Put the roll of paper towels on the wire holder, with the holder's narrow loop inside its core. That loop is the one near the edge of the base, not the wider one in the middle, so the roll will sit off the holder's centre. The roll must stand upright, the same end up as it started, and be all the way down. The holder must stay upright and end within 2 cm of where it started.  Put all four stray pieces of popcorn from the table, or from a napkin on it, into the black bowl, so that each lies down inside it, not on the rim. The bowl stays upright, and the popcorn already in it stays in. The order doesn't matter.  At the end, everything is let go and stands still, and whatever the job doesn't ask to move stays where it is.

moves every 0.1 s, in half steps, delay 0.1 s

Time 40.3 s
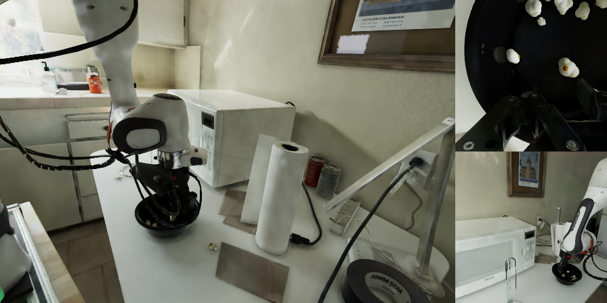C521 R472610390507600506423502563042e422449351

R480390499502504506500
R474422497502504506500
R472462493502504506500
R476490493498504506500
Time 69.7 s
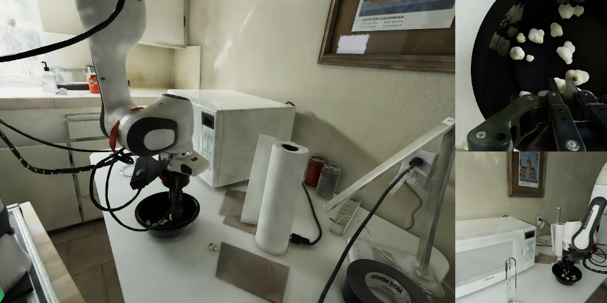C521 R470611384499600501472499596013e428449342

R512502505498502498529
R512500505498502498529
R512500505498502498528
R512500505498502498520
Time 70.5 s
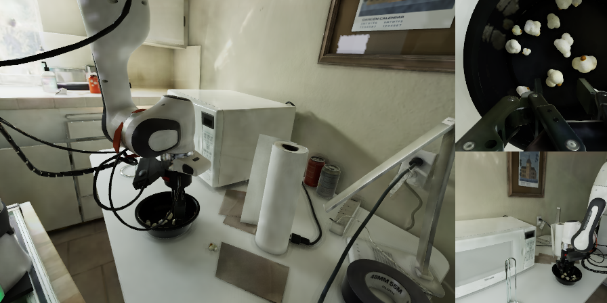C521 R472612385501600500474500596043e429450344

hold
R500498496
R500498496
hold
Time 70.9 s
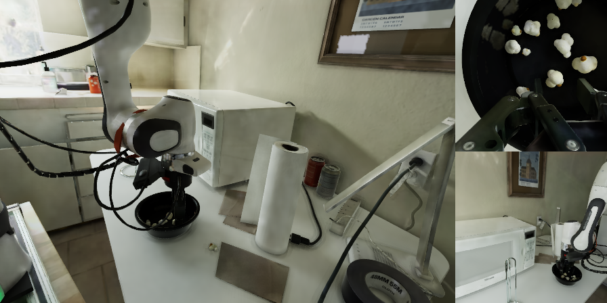C521 R472612385500600500474500597043e430450344

hold
R498480498
R498462500
R498414500
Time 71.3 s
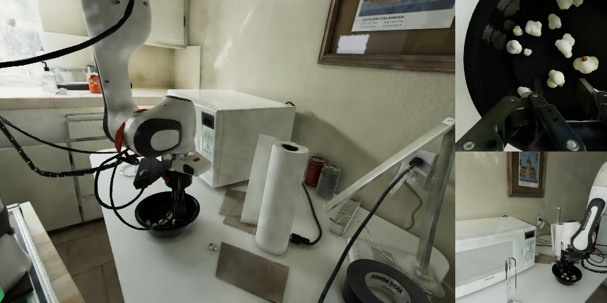C521 R472612385500600499474501597043e428450344

R498370500
R500382496
R499412488
R493454482
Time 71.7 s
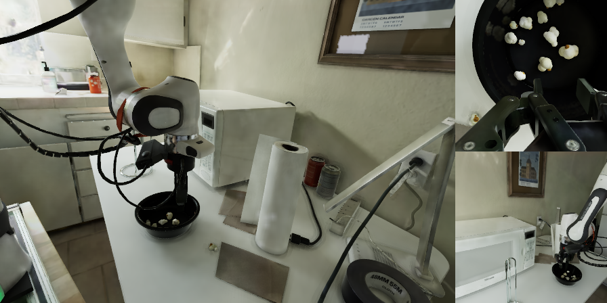C521 R473599387499600499475501597043e419445340

R487484481
R487498483
R489500487
R495496490
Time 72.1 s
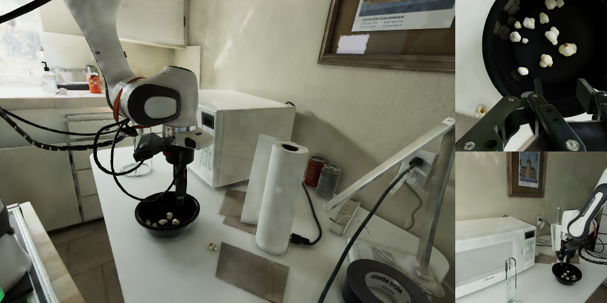C521 R472596386500600498474502597043e414443338

R498494494
R500492498
R500494502
R502498504
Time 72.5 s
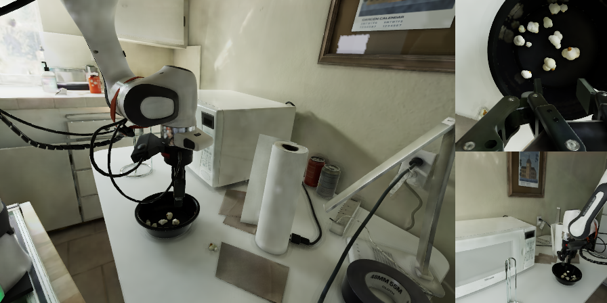C521 R471595385500600499474501596043e413443337

hold
R502502502
R502504502
R502504502
R502504502
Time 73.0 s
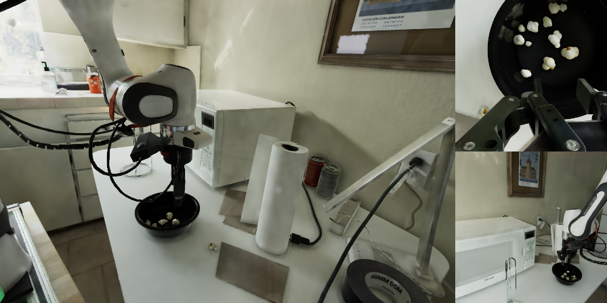C521 R471595385500600499473501596043e412442337

hold
hold
hold
hold
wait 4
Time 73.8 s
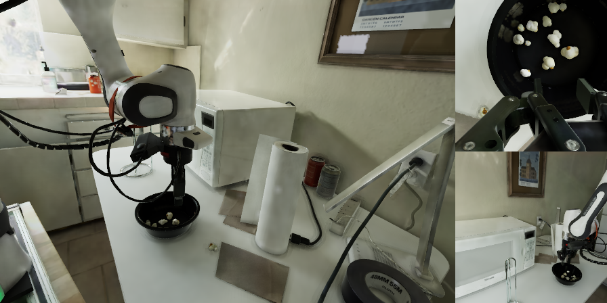C521 R471595385500600499473501596043e412443337

hold
hold
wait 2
R539502486502516504500e524506501
R619514436503550512500e574522500
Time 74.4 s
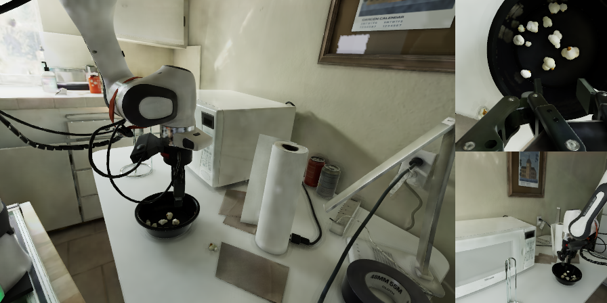C521 R472595384500600499474501597043e414443337

R692528372501580518500e622540498
R664530385499566518500e612538500
R638538389497556518500e606542503
R569532446497530516500e571530508
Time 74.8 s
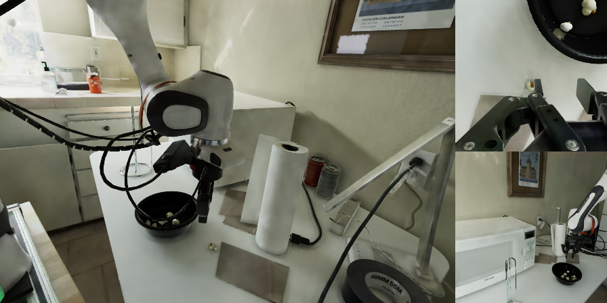C521 R494597368497600502506499600043e423446335

R527518489499514512500
R503506512499504510500
R493496516500502508500
R491492514500502506500
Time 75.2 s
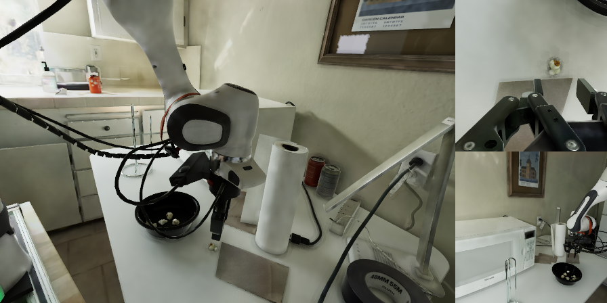C521 R501601362494600501515500599043e431449336

R489492515500502506500
R491494513
R492494508
R496496504
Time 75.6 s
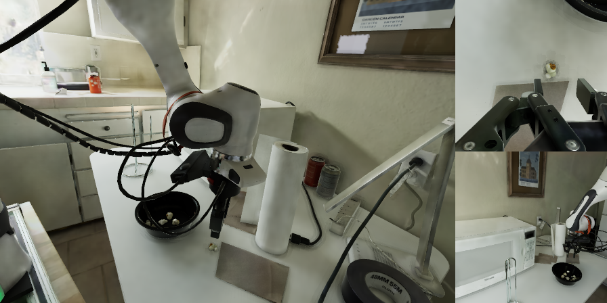C521 R501600364491600501516500599043e431449336

hold
hold
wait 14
R496524496
R496542496
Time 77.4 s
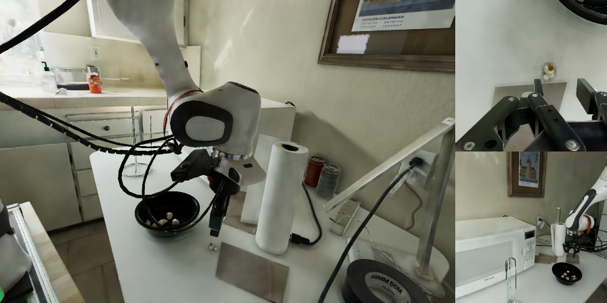C521 R500600364491600501516500599043e431449336

R498556496
R504558500
R508560502
R512556503
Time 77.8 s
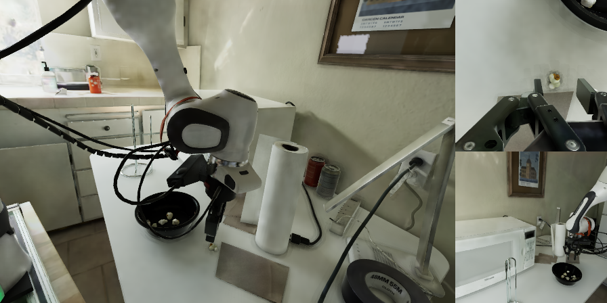C521 R498604363489599501517501599043e433450337

R512550505
R514544507
R514540507
R516538507
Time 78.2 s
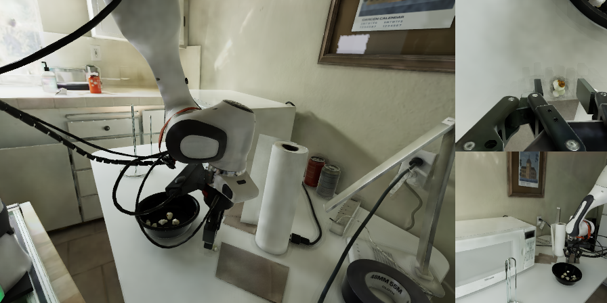C521 R497609363489599500517501599043e436452338

R516538507
R516534507
R518530509
R518528509
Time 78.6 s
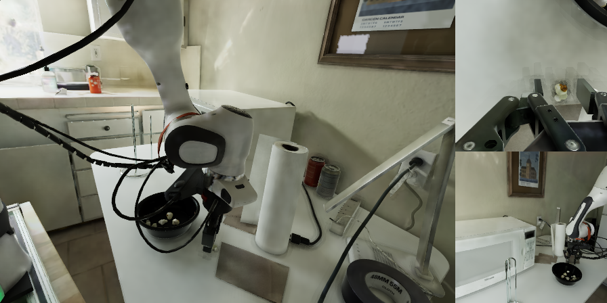C521 R497612362489599500517501599043e438454339

R518524509
R520522509
R520520509
R520520507
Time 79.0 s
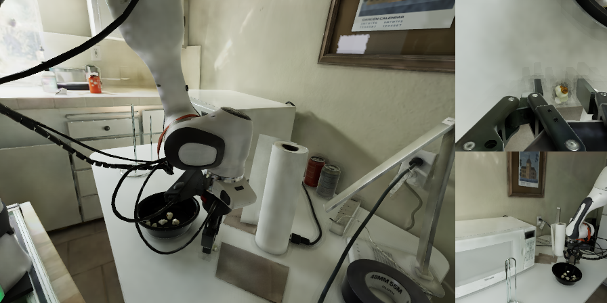C521 R496612363489599500517501599043e439454339

R520518507
R516518507
R512514505502498498460
R508508502500498500460
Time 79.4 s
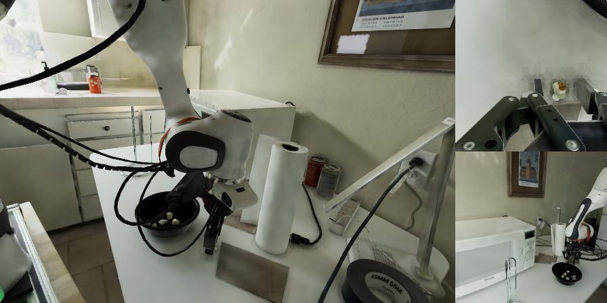C521 R498614363491600501517501599041e440455340

R504502500500498500461
R502498498500498500470
R496500496500498500480
R496500496500500500489
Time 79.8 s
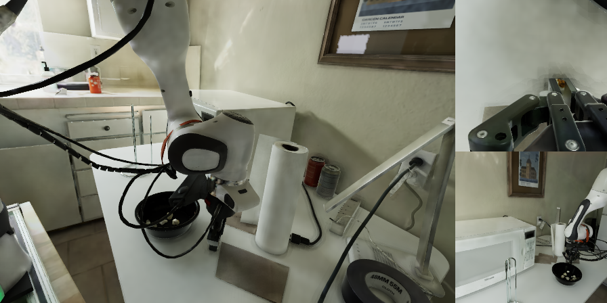C521 R499615364491600501516500599010e441456340

R496500496500500500492
R496500496500500500492
R496500496500500500492
R496500496
R496500496
R496500496
R496500496
R496500496
R496500496
R496500496
R496500496
R496500496
R496500496
R496500496
R496500496
R496496496
R496492496
R498474496
R498456498
R475418515498500498492
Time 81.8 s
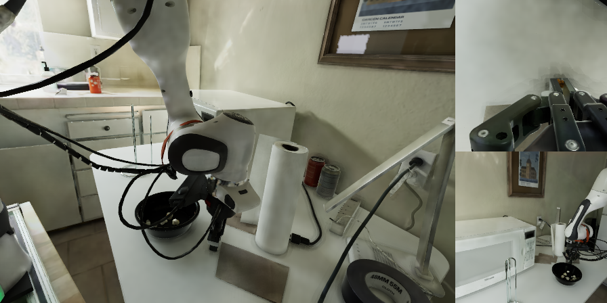C521 R500615363492600502516500599008e440456340

R452382533496500496492
R424384546494500494492
R405396555494500494492
R395418554494500494492
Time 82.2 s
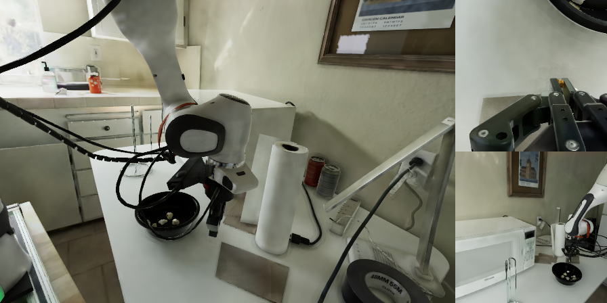C521 R497604368494600501516499599008e433451339

R412444535
R416466532496500496492
R418484534
R414494542498500494492
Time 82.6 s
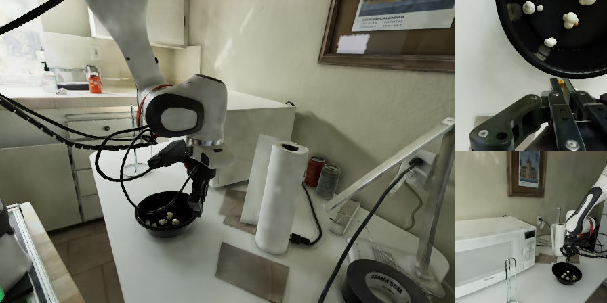C521 R486598376495600501514500599008e422446338

R432496538500500494492
R440514533500500492492
R445532529500500492492
R446550531500498492492
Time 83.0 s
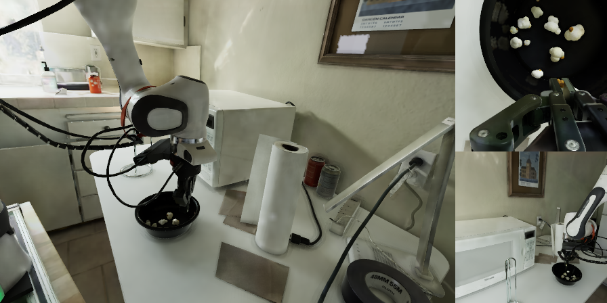C521 R476600382496600501513500599008e420445340

R453548526500498494492
R463544524
R475534519
R485522515
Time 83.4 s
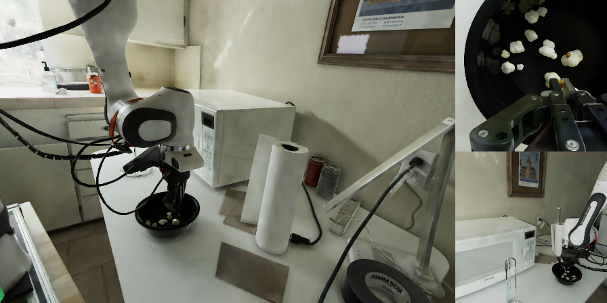C521 R470607385498600501512499599008e423447343

R489516513498500496492
R494508508
R498502508
R500498506498502498538
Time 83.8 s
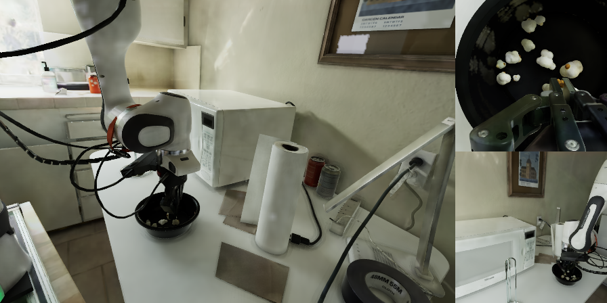C521 R468610386499600500511500599008e425449345

R502496506498502498538
R502496506498502498536
R502496506498502498527
R502496506500502498518
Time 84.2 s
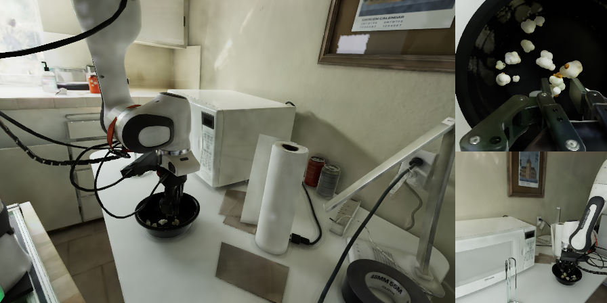C521 R468610386499600500511500599032e425449345

R500496504500500498509
hold
hold
hold
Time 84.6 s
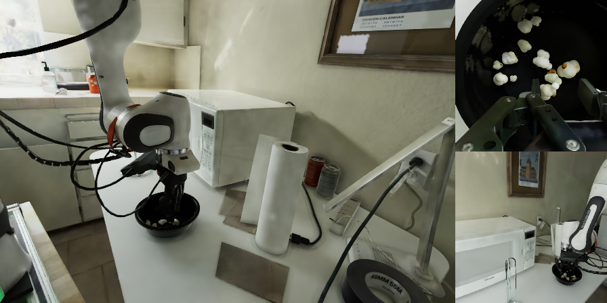C521 R468610387500600500512500599046e425449346

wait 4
R500480500
R500462500
R500422498
R494388494
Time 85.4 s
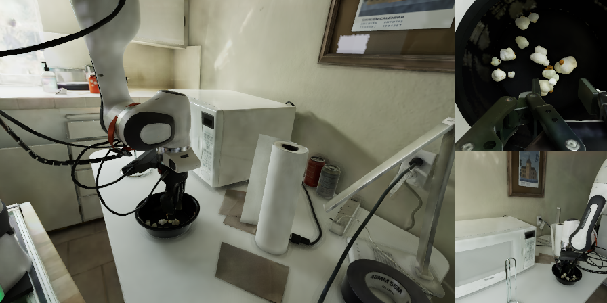C521 R469608387501600500512499599046e423448345

R490404493
R485430489
R483466483
R481490481498498506500
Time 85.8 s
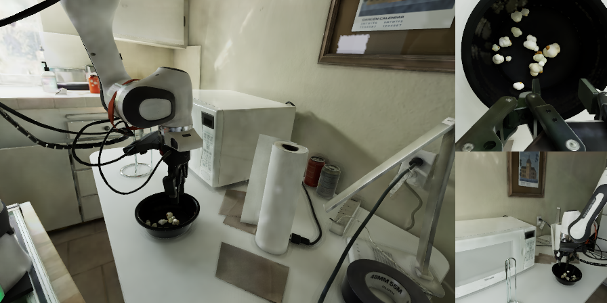C521 R470596389502600501512499599046e413443338

R481502483496500506500
R485504485498500506500
R489500489
R494498492
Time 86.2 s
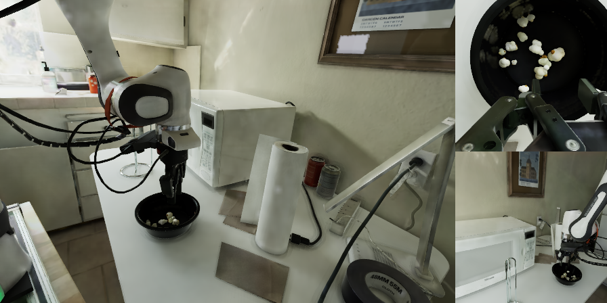C521 R468595387501600500513500599046e411442337

R498496496
R500496500
hold
hold
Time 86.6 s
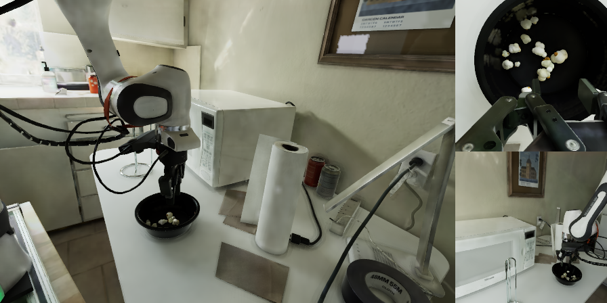C521 R468595386500600500512500599046e411442337

hold
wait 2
R530462492500498500500
R561424485
R593390479500496500500
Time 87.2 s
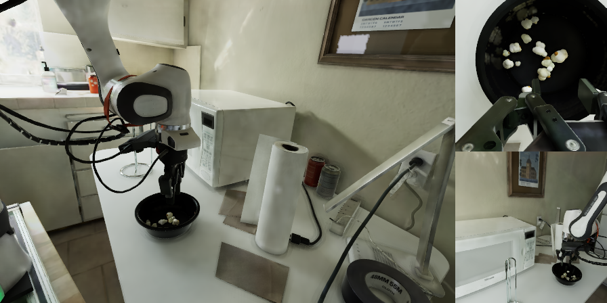C521 R469594386499600500512500599046e410442336

R613372476502496498500
R619368476502494498500
R619374476502494498500
R617380476502492500500
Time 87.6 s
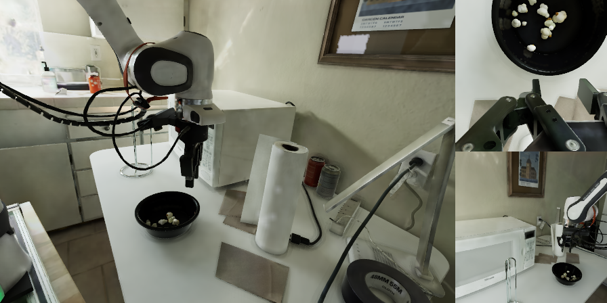C521 R483576382500600500510500600046e403440330

R617384476502492502500
R619386478500492502500
R621386478500494502500
R627392479500494502500
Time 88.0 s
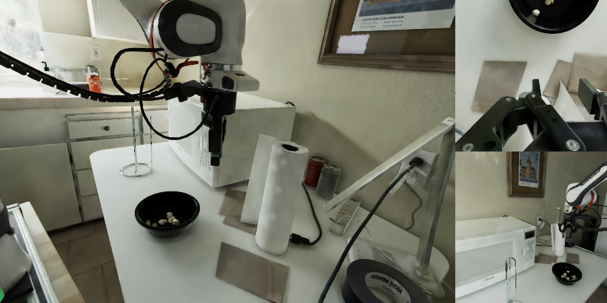C521 R499557378501600502506498600046e401440327

R635400477500494502500
R635432479
R631460481496498504500
R625484485494498506500
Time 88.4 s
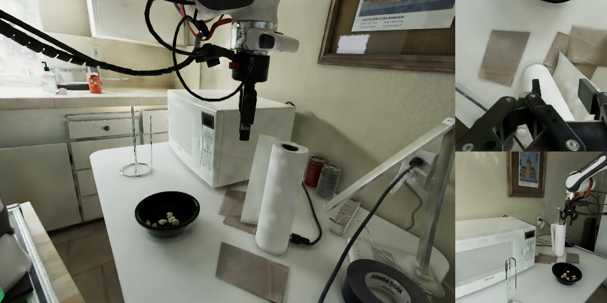C521 R514539373502600503503497600046e405440327

R606500493494498506500
R598510493496500504500
R588516493
R580516492496500502500
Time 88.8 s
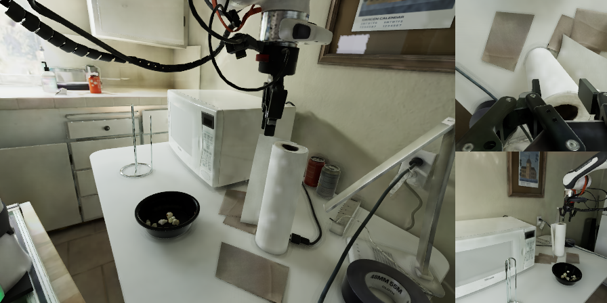C521 R526536371501600502502498600046e414442330

R572516490
R566516493
R558516493
R552516495
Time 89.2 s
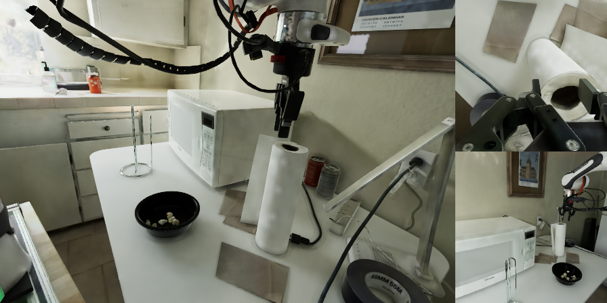C521 R532536370500600501502499600046e419444332

R550518495
R548518496
R546518496
R542518496
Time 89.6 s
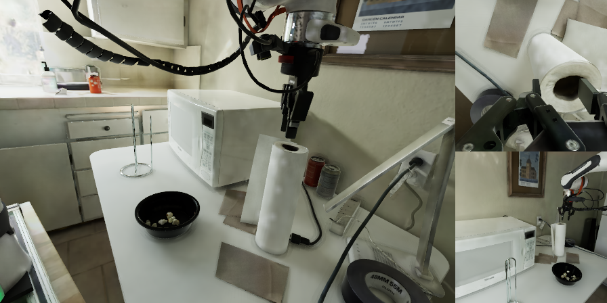C521 R536535369500600501501499600046e422445333

R536518498
R532518498
R528518499
R526518499
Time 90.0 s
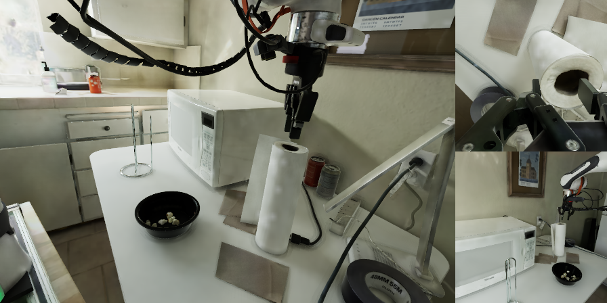C521 R537535369500600501501499600046e424446333

R526520499
R524520499
R522518499
R516514501
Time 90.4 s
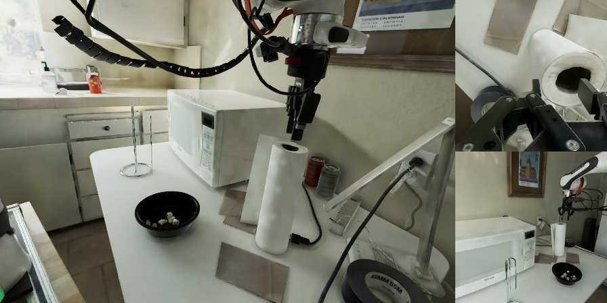C521 R539537368500600501502499600046e425446334

R510506501
R504500504
R498494502
R494494502
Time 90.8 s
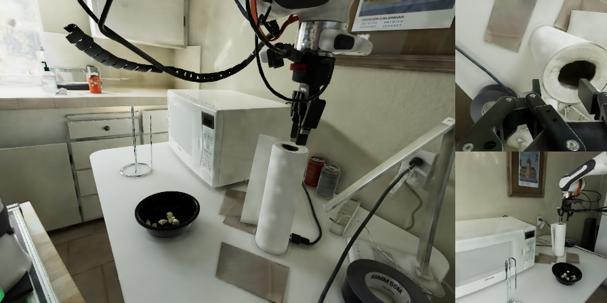C521 R541538368499600500502500600046e428448335

R494496500
R494498498
R494498496
R494498496
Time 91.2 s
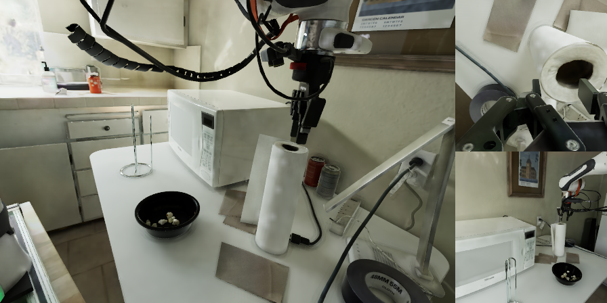C521 R541538369500600500502500600046e428448335

R494498498
R494498498
R494498498
R494500498
R494502498
R496502498
R496502500
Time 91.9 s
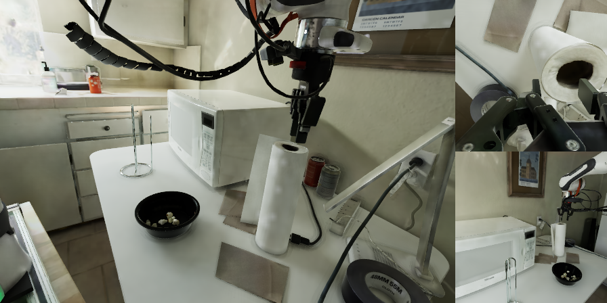C521 R541538369500600500502500600046e428447335

hold
hold
hold
hold
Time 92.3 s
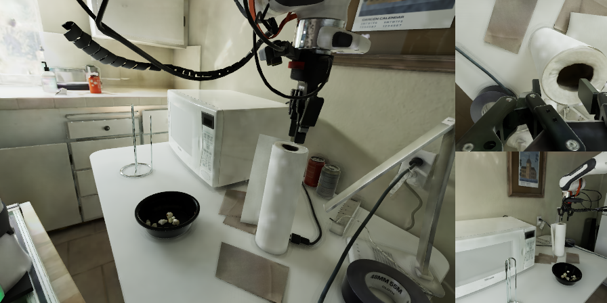C521 R540538368499600500502500600046e427447335

hold
R502510500
R502520498
R502530500
R506536500
R508538502
R510538501
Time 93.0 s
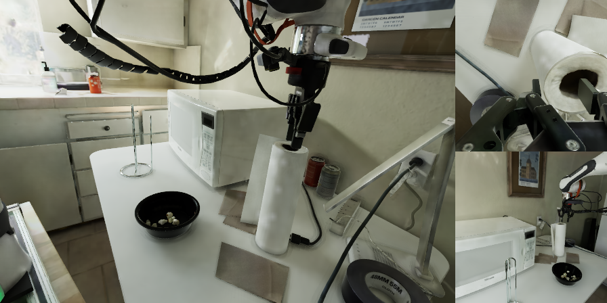C521 R539541368498600500502500600046e427447335

R512540503
R514544503
R516546503
R516548505
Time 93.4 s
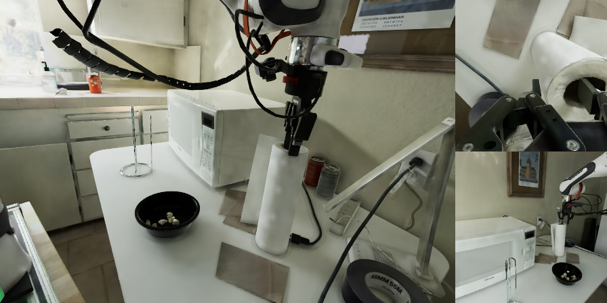C521 R538546368499600500502500600046e428447335

R516544505
R516540505
R516530505
R516522505
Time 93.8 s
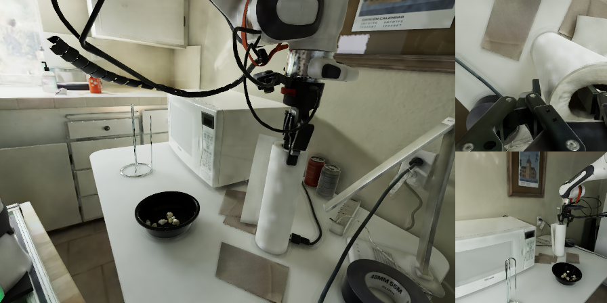C521 R538551368499600500502500600046e429448335

R516516505
R516512505
R516512505500500498460
R516510505500500498460
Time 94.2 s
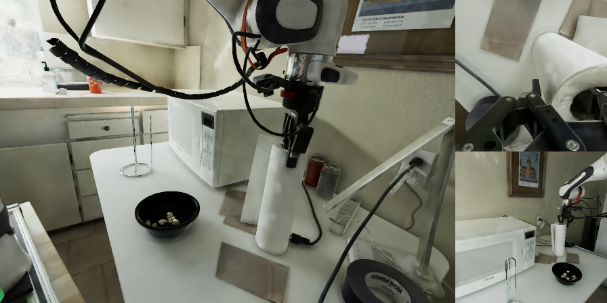C521 R538552368499600500502500600044e429448335

R516510505500500498460
R516510505500500498467
R512508505500500498476
R510508503500500500480
